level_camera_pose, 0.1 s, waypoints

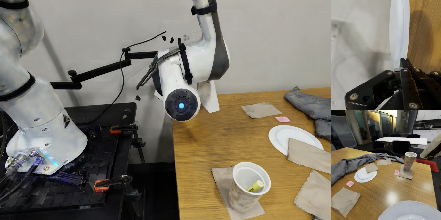R 53 400 571, 10 52 84, 19 82 -53, 2. Camera 572, -4 63 78, 100 6 0
R513600393510552584519582447002

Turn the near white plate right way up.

R524598392516559579580540455000
